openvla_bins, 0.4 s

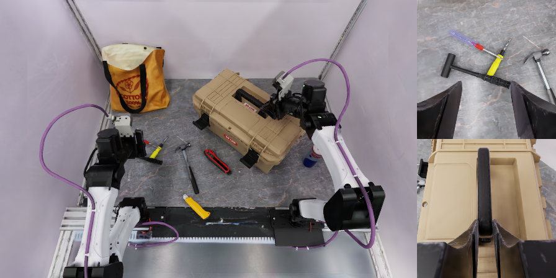R 207 -123 847, -68 -37 64, 68 -65 35, 17. L -274 15 850, 2 -47 88, 100 -1 -3, 61. Camera 954, -3 -49 -87

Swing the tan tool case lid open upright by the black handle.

149 101 124 88 91 150 12 128 128 128 128 128 128 186
